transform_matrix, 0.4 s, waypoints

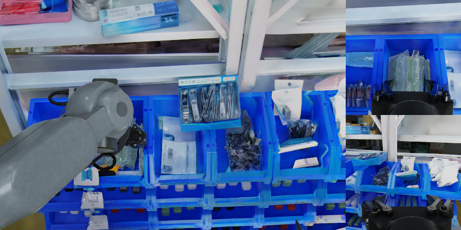R 531 -224 84, 95 12 -27, 13 -99 3, 89. L 724 141 50, 42 -1 -91, -1 -100 0, 70. Camera 138 56 968, 58 -2 -81, -4 -100 0
right matrix: 0.267 0.132 0.954 0.531 0.069 -0.991 0.118 -0.224 0.961 0.034 -0.274 0.084; gripper: 0.089
left matrix: 0.908 -0.015 0.419 0.724 -0.013 -1.000 -0.008 0.141 0.419 0.002 -0.908 0.050; gripper: 0.070

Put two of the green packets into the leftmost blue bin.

left matrix: 0.908 -0.016 0.419 0.724 -0.015 -1.000 -0.006 0.141 0.419 0.000 -0.908 0.050; gripper: 0.066
